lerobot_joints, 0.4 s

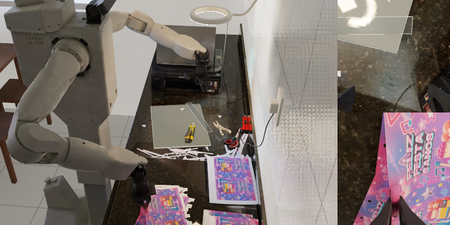R joints -55 -90 95 116 10 -15 47, 352 -441 62, 10 3 -99, 96 25 10, 9. L joints 47 70 -67 -87 -34 -45 63, 541 487 89, 0 1 -100, -43 90 1, 89. Camera 561 -1537 1282, -9 82 -56, 99 10 0
{"right_j1.pos": -54.8, "right_j2.pos": -90.1, "right_j3.pos": 94.8, "right_j4.pos": 116.4, "right_j5.pos": 9.9, "right_j6.pos": -14.8, "right_j7.pos": 47.4, "right_grip.pos": 10, "left_j1.pos": 46.7, "left_j2.pos": 70.0, "left_j3.pos": -66.7, "left_j4.pos": -86.7, "left_j5.pos": -33.6, "left_j6.pos": -45.1, "left_j7.pos": 63.0, "left_grip.pos": 99}

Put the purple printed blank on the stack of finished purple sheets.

{"right_j1.pos": -53.3, "right_j2.pos": -89.7, "right_j3.pos": 96.2, "right_j4.pos": 115.5, "right_j5.pos": 10.7, "right_j6.pos": -14.6, "right_j7.pos": 44.0, "right_grip.pos": 0, "left_j1.pos": 46.7, "left_j2.pos": 70.0, "left_j3.pos": -66.7, "left_j4.pos": -86.7, "left_j5.pos": -33.6, "left_j6.pos": -45.1, "left_j7.pos": 63.0, "left_grip.pos": 100}
